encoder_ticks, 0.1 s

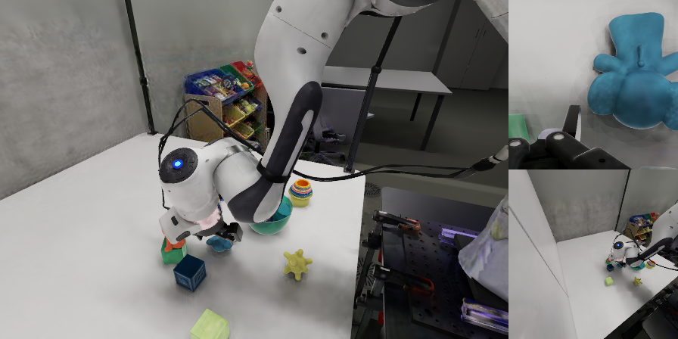R joints 4 49 7 -105 -54 143 -46, 604 44 54, 9 -41 -91, -98 -19 -1, 87. Camera 318 479 571, 33 -80 -50, -93 -38 0
2089,2607,2122,853,1435,3672,1529,87

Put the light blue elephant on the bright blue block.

2112,2639,2103,885,1399,3654,1565,88
